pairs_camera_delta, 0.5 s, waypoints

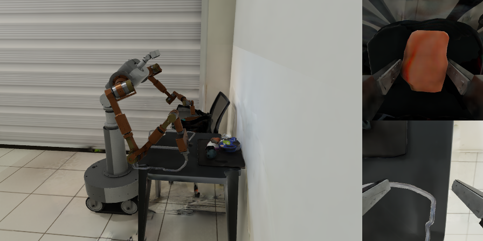R 39 216 1480, 27 91 31, -11 35 -93, 84. L 128 112 2253, 9 99 9, -99 10 -7, 57. Camera 809, 0 -94 -34

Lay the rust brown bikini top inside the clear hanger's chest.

R: position x=+0 y=+0 z=+0 rotation rx=+0.0 ry=-0.1 rz=+0.0 | L: position x=+30 y=-149 z=-62 rotation rx=-0.3 ry=-0.7 rz=-1.0 grip=-7
